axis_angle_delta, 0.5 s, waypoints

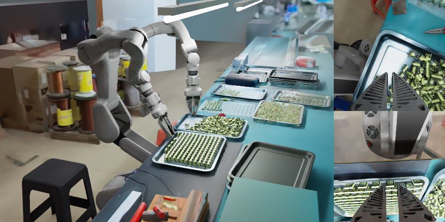R 401 -75 53, 52 0 -85, 2 100 1, 31. L 438 223 71, 4 -2 -100, 92 40 3, 11. Camera 945 -1674 800, -31 88 -34, 94 34 0

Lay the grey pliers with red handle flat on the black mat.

right position: 0.2 3.4 2.8; rotation: 0.58 0.56 -0.59 34.6; gripper: 3.6
left position: 2.8 8.5 2.0; rotation: -0.03 -0.05 1.00 36.0; gripper: 1.3
